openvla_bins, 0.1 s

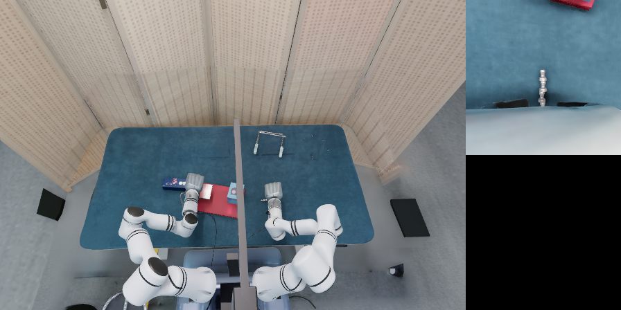R 188 218 1357, -19 52 83, -6 -85 52, 34, tips -16 94 115, -35 127 136, -34 87 88, -48 86 75, -63 84 62. L -170 177 1332, 16 54 83, 16 -84 52, 77, tips 12 85 129, 29 150 138, 35 91 91, 42 91 65, 60 93 55. Camera 1300, 1 -52 -85

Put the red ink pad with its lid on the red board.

128 128 128 128 128 128 79 128 128 128 128 128 128 128 128 128 128 128 128 128 128 128 138 127 133 128 128 128 77 128 128 128 128 128 128 128 128 128 128 128 128 128 128 128
